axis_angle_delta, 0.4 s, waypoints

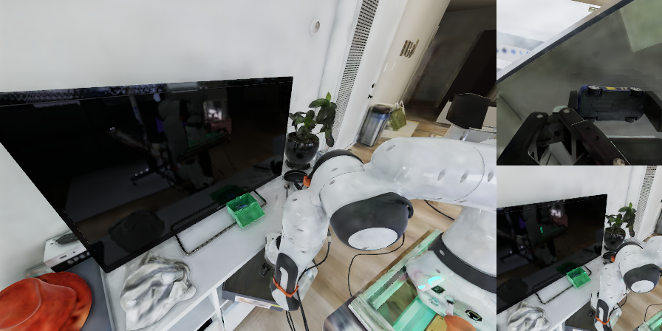R 385 272 -171, 29 -8 -95, -35 92 -18, 67. Camera 49 577 684, 74 -40 -54, -47 -88 2

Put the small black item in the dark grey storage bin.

position: 0.1 0.0 -0.3; rotation: 0.41 -0.91 0.03 0.3; gripper: 2.7
